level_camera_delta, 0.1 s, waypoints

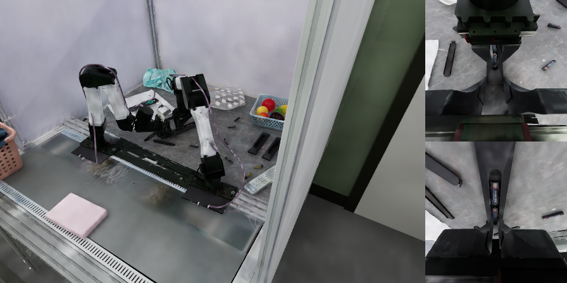R -174 871 1181, 3 100 2, 59 0 -81, 9. L -215 884 1153, 76 37 53, 57 0 -82, 44. Camera 902, 0 64 77, 100 0 0

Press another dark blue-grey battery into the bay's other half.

R504499504501500499491 L499501499500500501456
